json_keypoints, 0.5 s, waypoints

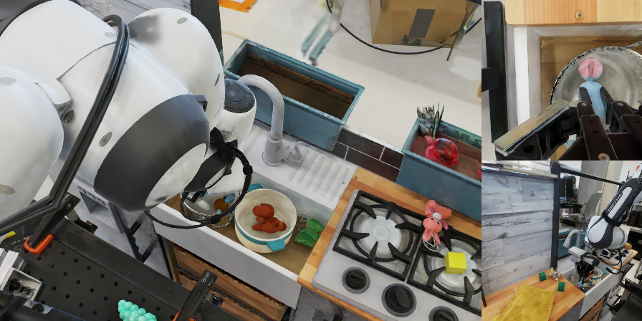R 568 58 -17, -4 22 -97, 100 5 -3, 15. Camera 138 -318 949, 46 30 -83, 54 -84 0
{"arm": {"points": [572.5, 30.8, 99.8, 550.0, 56.7, -16.6, 585.2, 58.6, -17.6]}}

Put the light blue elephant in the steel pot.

{"arm": {"points": [586.1, 48.7, 78.6, 575.4, 60.2, -40.8, 595.4, 61.2, -40.8]}}
